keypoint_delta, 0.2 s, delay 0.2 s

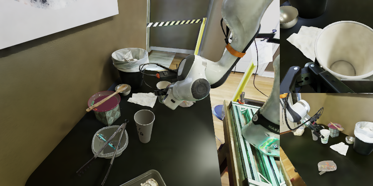R 128 467 636, -20 59 78, 97 2 24, 80. Camera 645, -1 60 80, 100 2 0

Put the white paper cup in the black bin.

R508489498506505499507501497
